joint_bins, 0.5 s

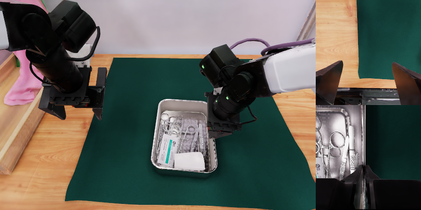R joints 32 92 51 -27 10 34, 277 -145 43, 40 6 -91, -7 -99 -9, 5. L joints -28 83 65 -52 -10 -26, 265 184 131, 36 1 -93, 1 -100 -1, 86. Camera -69 -10 494, 71 2 -70, 2 -100 -1

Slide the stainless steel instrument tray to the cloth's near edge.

127 126 126 130 126 126 0 128 128 128 128 128 128 255
